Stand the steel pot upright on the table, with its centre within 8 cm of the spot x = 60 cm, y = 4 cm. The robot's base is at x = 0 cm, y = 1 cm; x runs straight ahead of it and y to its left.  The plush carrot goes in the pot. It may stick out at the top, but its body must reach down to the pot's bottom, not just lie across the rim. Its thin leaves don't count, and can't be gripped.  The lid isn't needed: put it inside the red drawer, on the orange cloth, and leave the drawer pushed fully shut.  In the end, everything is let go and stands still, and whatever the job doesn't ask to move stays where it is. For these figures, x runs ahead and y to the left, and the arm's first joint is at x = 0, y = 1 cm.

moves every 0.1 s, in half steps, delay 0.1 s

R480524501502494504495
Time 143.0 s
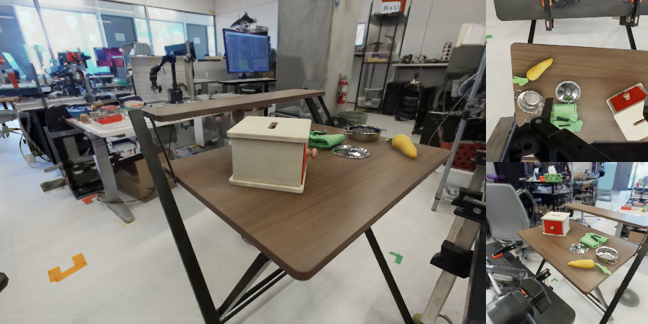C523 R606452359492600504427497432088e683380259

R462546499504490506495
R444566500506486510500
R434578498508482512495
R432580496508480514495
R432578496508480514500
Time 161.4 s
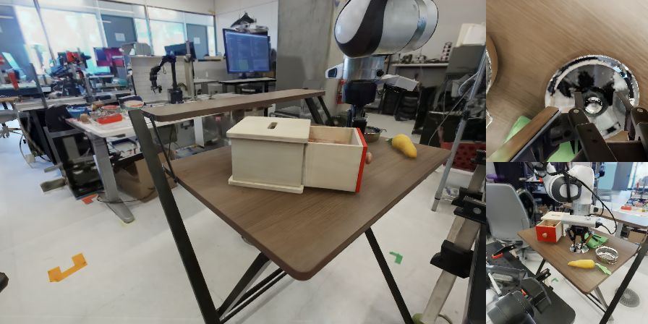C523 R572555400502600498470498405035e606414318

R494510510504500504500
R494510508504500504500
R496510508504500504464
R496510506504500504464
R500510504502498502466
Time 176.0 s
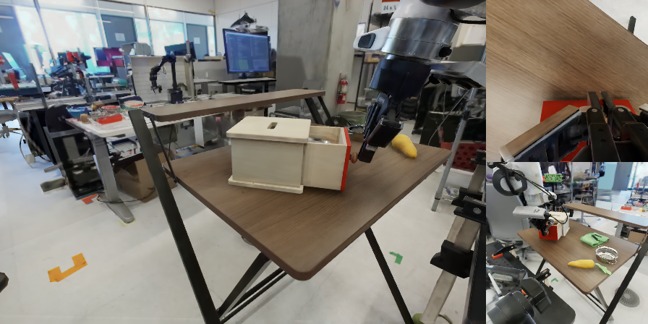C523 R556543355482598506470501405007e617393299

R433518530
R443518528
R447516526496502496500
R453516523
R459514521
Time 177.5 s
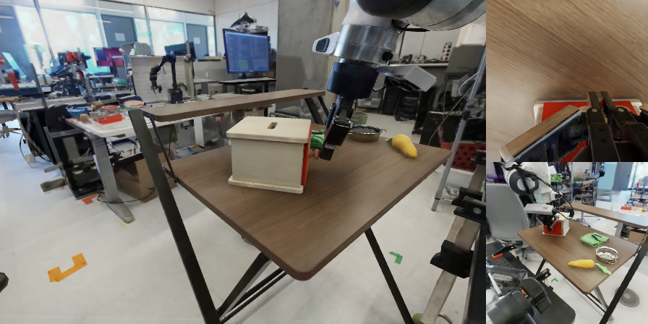C523 R541544361482598506470500405007e609400300

R486512508
R490510506
R494506504
hold
hold
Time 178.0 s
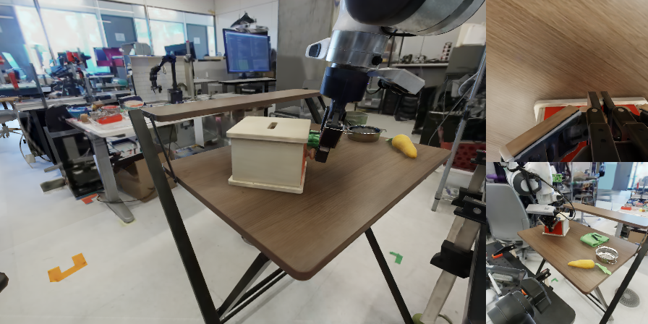C523 R539546362483598505469500405007e607402300

R502496498
R502496498
R502496498
R502496498
R502496498
R502496498
R502496498
R502496498
R502496498
R502496498
R502496498
R502496498
R502496498
R502496498
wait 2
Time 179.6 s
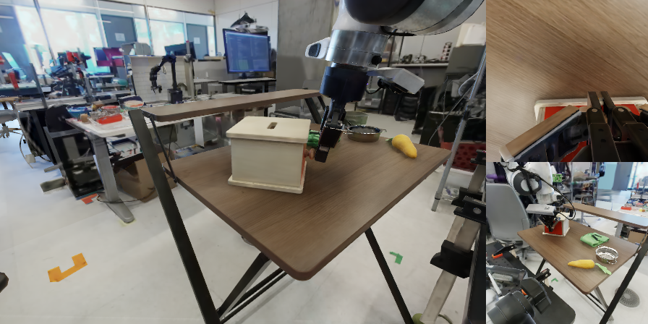C523 R539545362483599505469500405007e607402300

hold
hold
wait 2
R528488493
R552474486
R560466486
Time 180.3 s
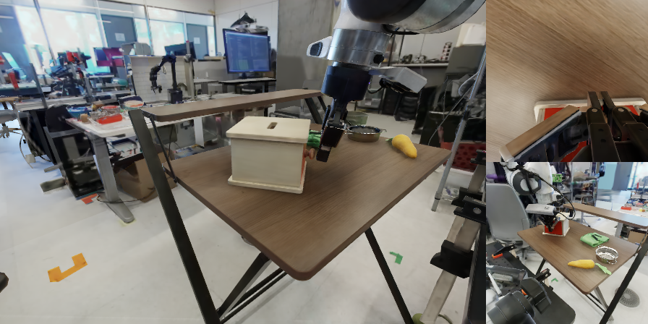C523 R541545361484599504468499405007e608401300

R568462508502500500500
R573460530502498498500
R573466544
R570474560500498496508
R564480570498498494508
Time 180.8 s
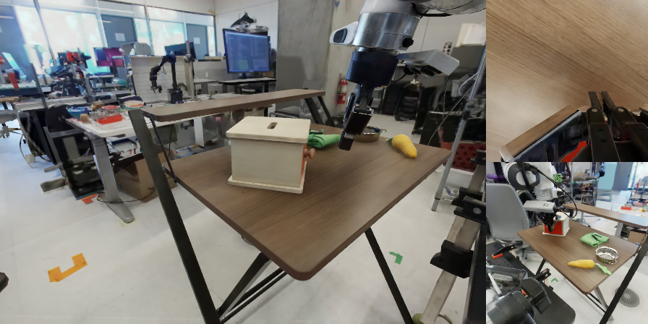C523 R551540363485599505467500405007e615395300

R560484578498496494506
R540490557498496496500
R534490561496496496500
R532490565496496494500
R538488579496496494500
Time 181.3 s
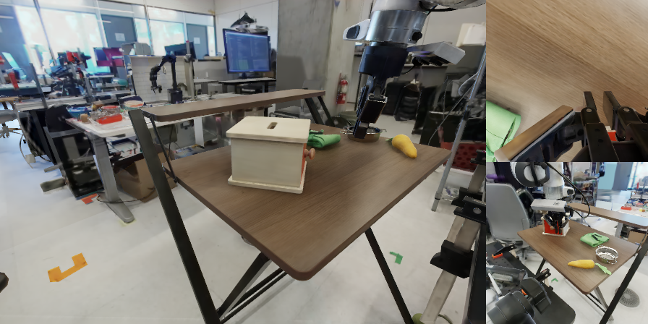C523 R564537375488599505467501406016e619393304

R528490565498496496500
R530494571498496494508
R532496575496496494508
R539496585496496492507
R528500571498496494500
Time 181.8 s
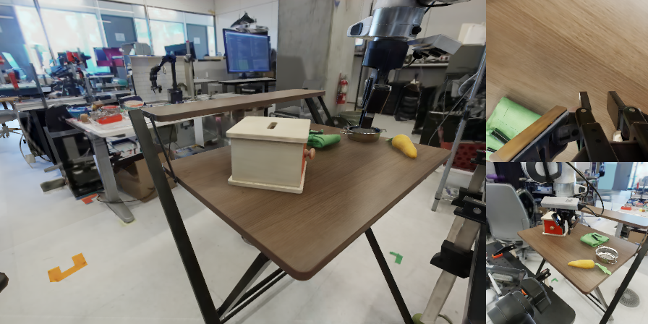C523 R572534386491600503467500406024e621393308

R530502577498496494500
R532504579498496492500
R539504589498496492500
R528506575498496492500
R530506579498496492508
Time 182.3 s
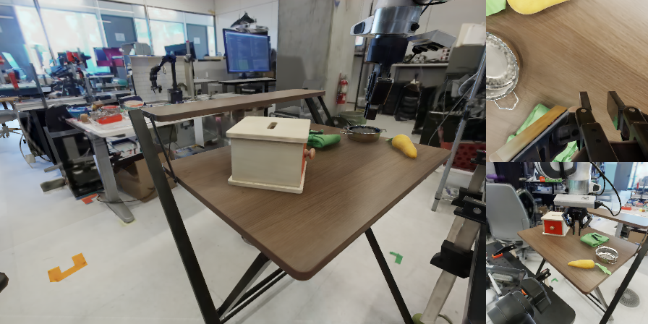C523 R580532398494600502467500406024e623395312

R530506577498496492508
R530504579498496492506
R530506575498496494500
R524514567498496494500
R518522555498496494500
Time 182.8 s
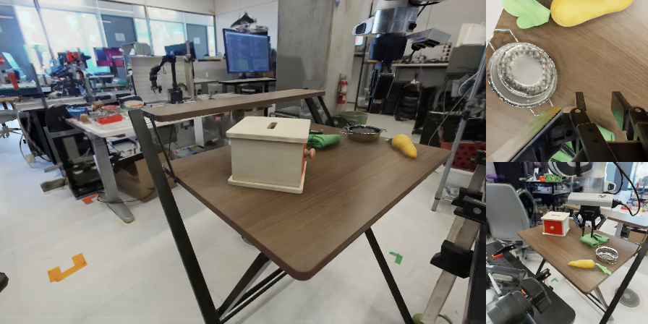C523 R587531408497600501467500406033e623397317

R511528548498496494500
R505528542498496494500
R503526538498496496500
R503524536
R503522534
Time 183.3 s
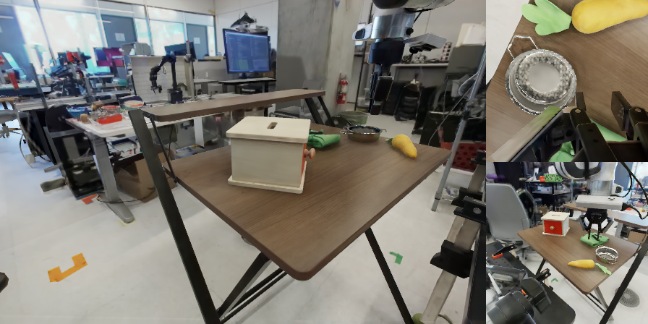C523 R590533414499600501467500406033e622400321

R503522532
R499522528
R495518524
R491516520
R489514516
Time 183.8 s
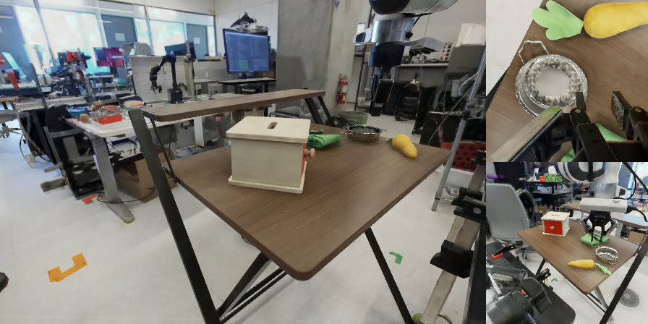C523 R592535416500600501467501406033e622402323

R488514514
R488512514
R490512514
R492510510
R494506506
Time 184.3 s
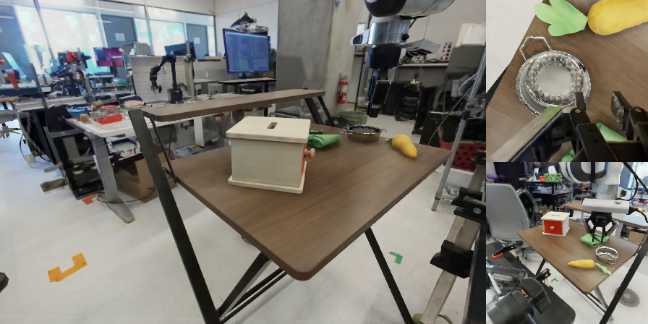C523 R592536418500600500468500405033e621403324

R496502502
hold
R498496496
R500496496
R500496496
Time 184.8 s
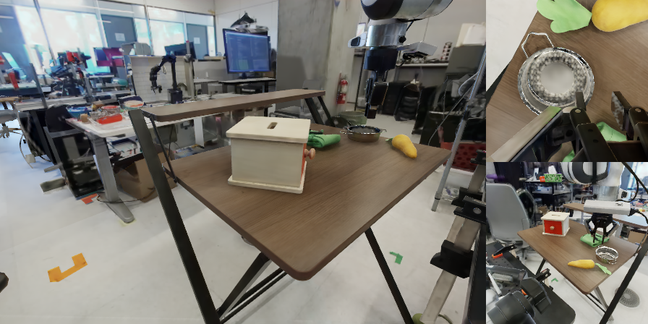C523 R591537419500600500468500405033e620405325

R502496496
R502496496
R502496496
R502496496
R502496496
R502496496
R502498496
R502498496
R502498496
R502500496
R502500496
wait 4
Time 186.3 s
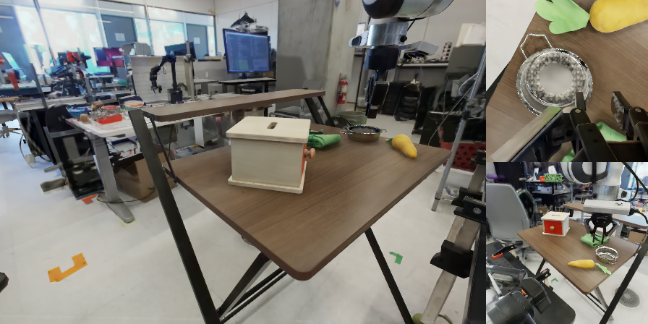C523 R591537418499600499468499405033e621405325

hold
R496530502
R494560504
R492568506
R496578514
R499580522
R497570526
R495558530
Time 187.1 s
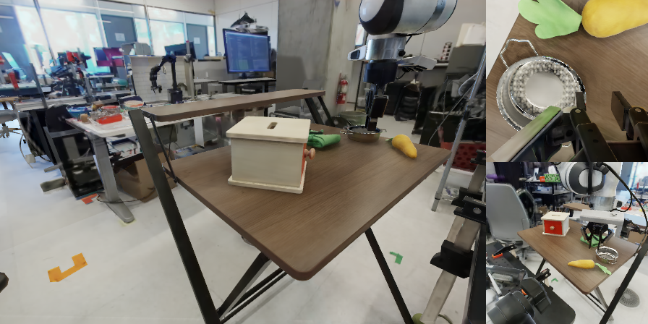C523 R591546415499600497468497405033e619408327

R493544530506500500500
R493536530
R495536526
R495536526
R497536526
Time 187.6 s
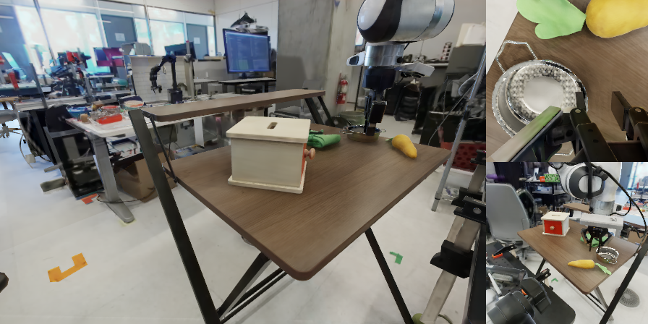C523 R591548416499600498468498405033e618410328

R497536524
R497536524504500498467
R497536524504500498467
R497536524504500498470
R497536516504500498479
R498536508502500498489
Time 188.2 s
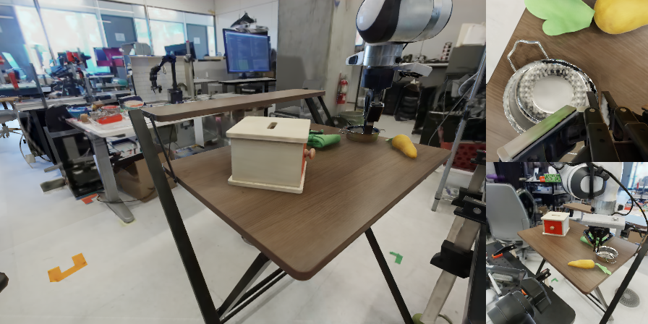C523 R590548418499600499468499405006e618411329

R498536504
R498536502
R498536502
R498536502
R498536502
R498536502
R498536502
R500536502
R498490502
R498446500
R481422473500504498500
R468400445500510498500
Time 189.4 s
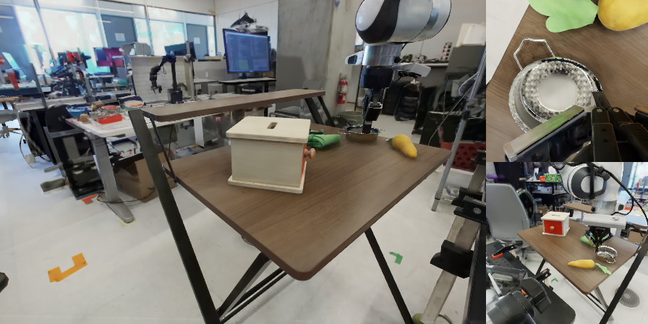C523 R589547419499600500469500405000e618410328

R459414417498516496500
R461438399498518496500
R469464393498518496500
R475478397498520494500
R477484405502520494500
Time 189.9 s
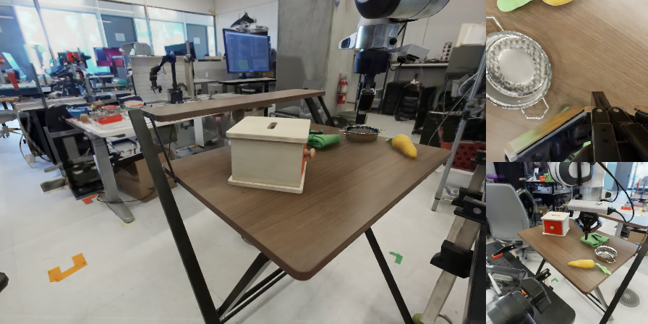C523 R578538406498600499462498407000e618403319

R477482413504520496500
R473480413504520496500
R473480413504520498500
R471478415504520498500
R471480415504520498500
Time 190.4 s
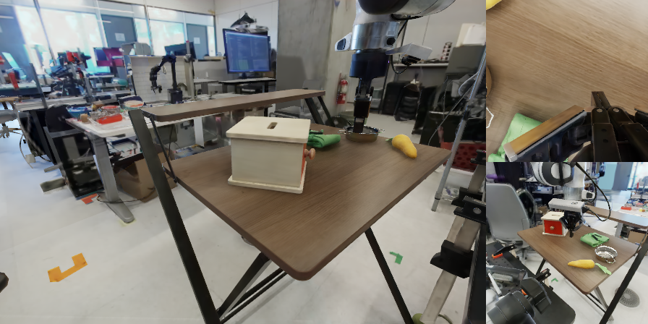C523 R569540389499600498453498412000e615400312

R471482417504520498500
R471484417504520498500
R480504435506516498500
R488520450506512498500
R499524470504510498500
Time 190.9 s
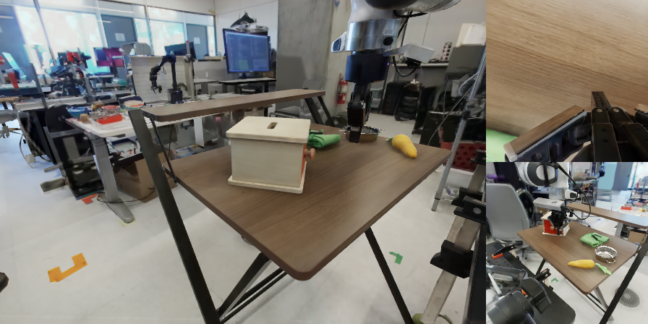C523 R561540375499600498445498416000e614398305

R506530488504508498500
R506532500504506500500
R504530504504506500500
R504528506502506502500
R502522506502506502500
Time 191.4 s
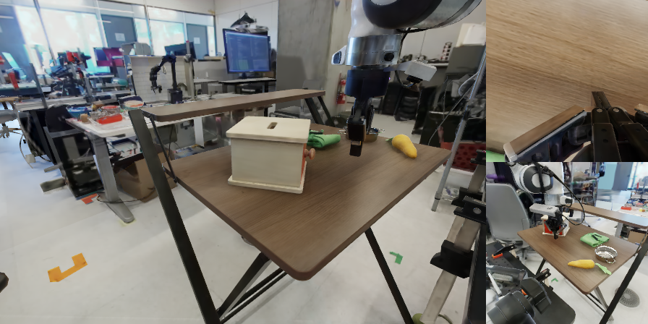C523 R561547370501600499444500417000e611400305

R500512508
R498508508
R496508508
R494510508
R496512510
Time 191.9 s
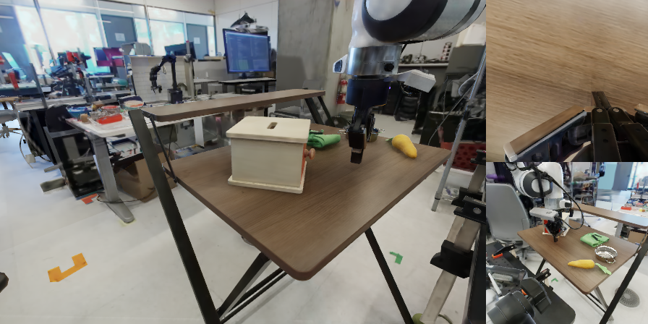C523 R562551370501600499442500418000e609402306

R496508512
R494502512
R492496512
R492494512
R492494512
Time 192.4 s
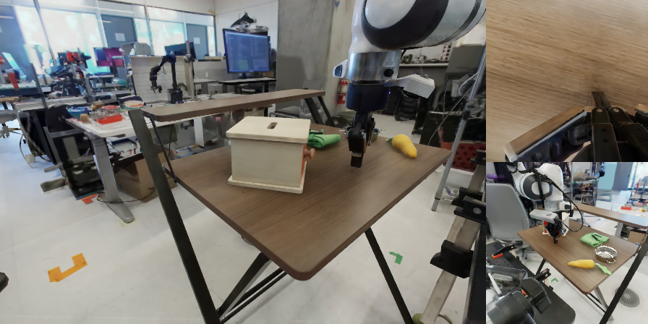C523 R562553370501600499442500418000e609403307

R494494510
R496496508
R498498506
hold
hold
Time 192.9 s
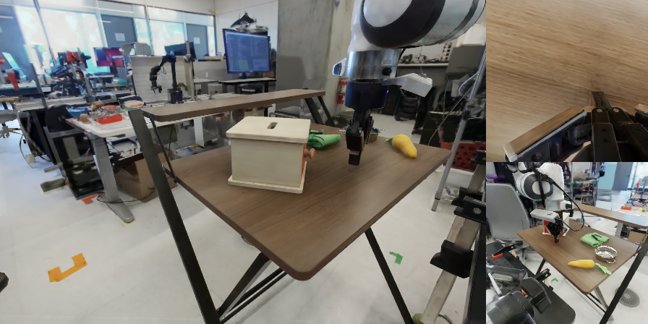C523 R561552371500600500442500419000e609403307

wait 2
R510462510
R521424519
R537402547500494500514
R556390564498488498506
R566412570496484496513
R570440572494482496500
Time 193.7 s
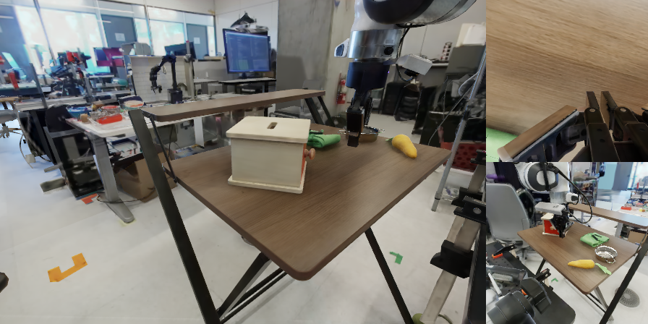C523 R564542380498600502444501417009e614399308

R566464572494482494507
R560480572496482494510
R554486572496480494510
R550490574496480494508
R548494577496480492509
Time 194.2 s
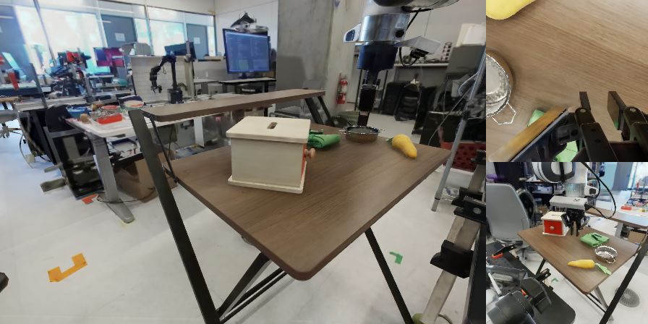C523 R575535396497600502452500412025e620397313

R546496577496480492509
R542498571496482492509
R532500555496484494500
R527506545496488494500
R523508535496492494500
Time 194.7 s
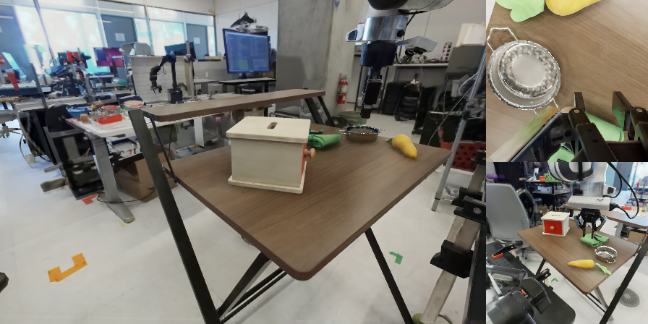C523 R583534410497600502461500408034e622400320

R521508527496494494500
R519508523496496494500
R517506517496496494500
R514504516496498494500
R514504512494498494500
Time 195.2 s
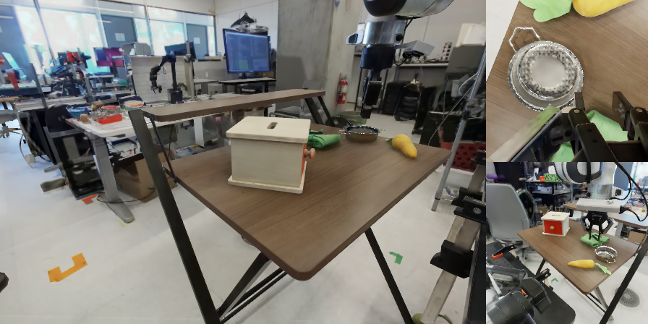C523 R586536416497600502463501407034e622403324

R514502512494498494500
R514502512494496494500
R512502508496498494500
R508500504496498494500
R506500498496498494500
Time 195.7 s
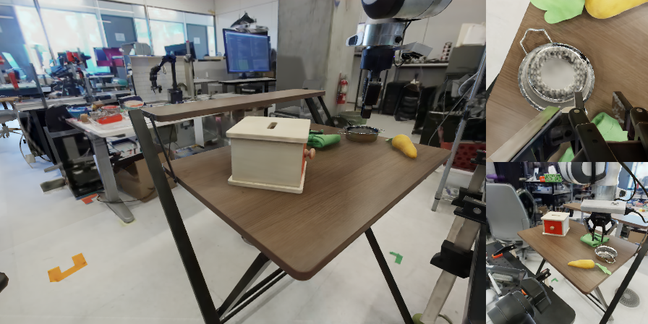C523 R587536419498600502463501407034e622404326

R506498496496498494500
R506498494496498494500
R508498494496498494500
R506498496
R506498500
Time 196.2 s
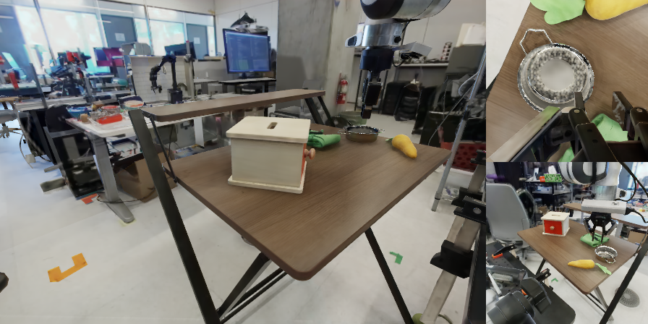C523 R588537419499600501464500407034e622405326

R504498500
hold
hold
hold
hold
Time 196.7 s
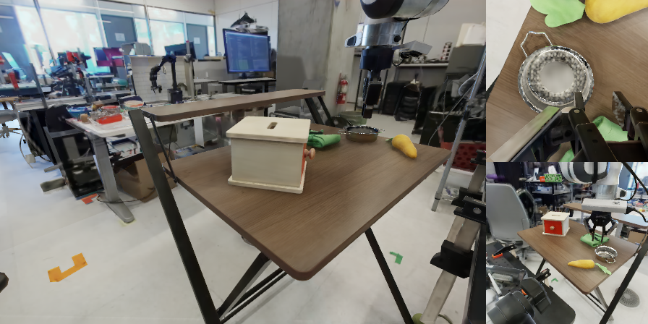C523 R588536419500600500464500407034e622405326

R500528500
R498548500
R496562502
R492556506
R488550510
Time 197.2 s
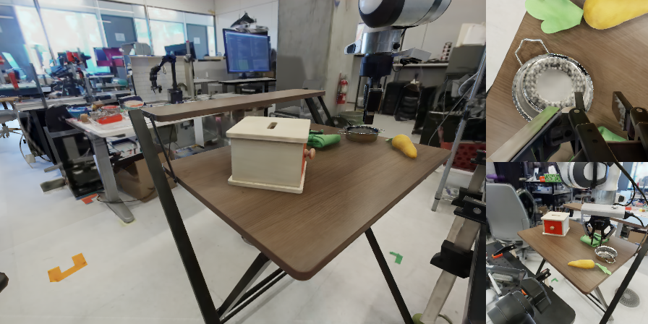C523 R589541417502600498464499407034e621407327

R486540510504500506500
R486534510504502508500
R486530508504502508500
R486522508504502508500
R486520508504502508500
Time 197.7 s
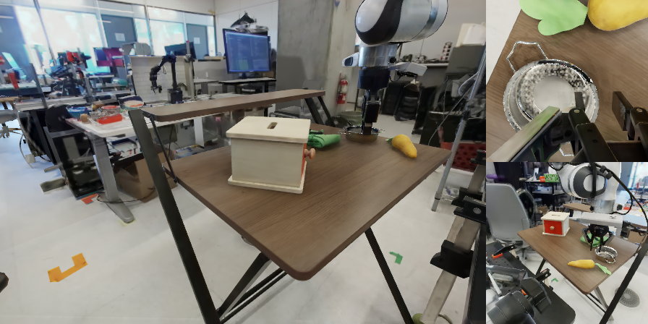C523 R589548418503600498464499407034e619411330

R486520508504500508500
R486520508504500508500
R488518508504500508500
R488518508504500508500
R488512506504500508500
